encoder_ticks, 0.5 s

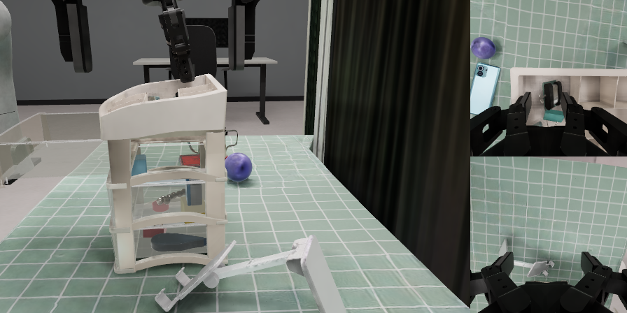R joints -8 -10 -12 -128 -2 119 21, 463 -421 293, 0 0 -100, -99 -10 0, 85. L joints 37 -22 -68 -137 -26 139 -64, 453 -19 252, 22 -7 -97, 9 -99 9, 39. Camera 493 -677 308, 6 96 -29, 100 -6 0
1961,1940,1909,587,2021,3402,2286,85,2470,1800,1276,494,1752,3624,1318,39

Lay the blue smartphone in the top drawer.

1961,1940,1909,587,2021,3402,2286,85,2357,1671,1508,477,1731,3403,1491,79
